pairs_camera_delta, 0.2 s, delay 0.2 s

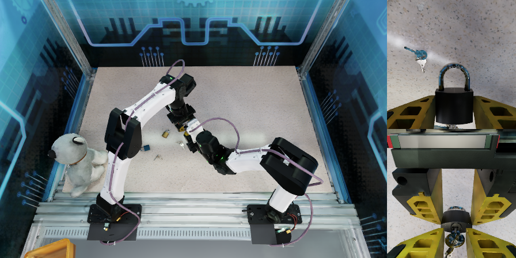R -13 10 967, -47 -49 73, 82 -56 15, 16. L -29 -10 992, 22 59 77, 84 -52 16, 31. Camera 949, -1 -51 -86

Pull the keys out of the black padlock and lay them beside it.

R: position x=+11 y=+11 z=-32 rotation rx=+1.1 ry=-1.0 rz=+1.1 grip=-16 | L: position x=-5 y=-2 z=+8 rotation rx=+0.8 ry=-1.0 rz=-0.5 grip=-31
